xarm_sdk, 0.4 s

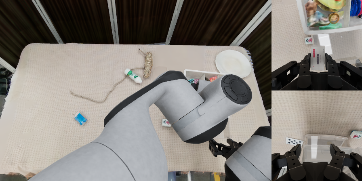R 325 -335 151, 54 6 -84, -10 99 0, 63. L 386 -178 216, 2 1 -100, -18 -98 -1, 28. Camera 234 18 853, 37 2 -93, 9 -100 2
right.set_servo_cartesian([325.0, -335.5, 150.6, 179.8, 32.9, -174.3])
right.set_gripper_position(627)
left.set_servo_cartesian([386.5, -177.9, 216.0, -179.3, -0.8, -10.5])
left.set_gripper_position(284)

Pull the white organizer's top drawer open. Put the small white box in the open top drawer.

right.set_servo_cartesian([327.9, -336.1, 150.5, 180.0, 32.9, -174.3])
right.set_gripper_position(229)
left.set_servo_cartesian([390.1, -221.9, 212.4, -179.8, 0.1, -3.8])
left.set_gripper_position(0)
